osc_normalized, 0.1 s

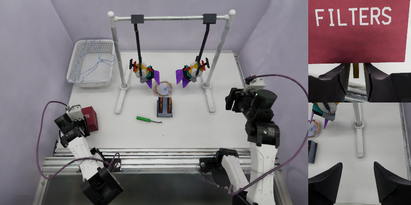R 223 -312 296, 91 1 -42, 1 -100 0, 57. L 165 400 64, 61 17 -78, 27 -96 -1, 25. Camera -177 35 956, 50 0 -87, 0 -100 0

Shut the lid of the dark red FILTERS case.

[0.000, 0.000, 0.000, 0.000, 0.000, 0.000, -0.31, -0.036, -0.012, 0.056, -0.009, 0.009, 0.000, 0.39]
